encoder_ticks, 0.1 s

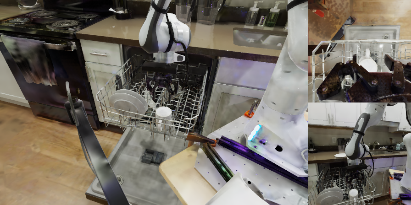R joints 26 21 -7 -142 33 151 40, 388 151 -112, -20 17 -96, 77 64 -5, 65. Camera -160 548 387, 67 -43 -61, -54 -84 0
2339,2288,1974,428,2423,3768,2507,65

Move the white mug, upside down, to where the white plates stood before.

2338,2295,1975,433,2424,3769,2506,66
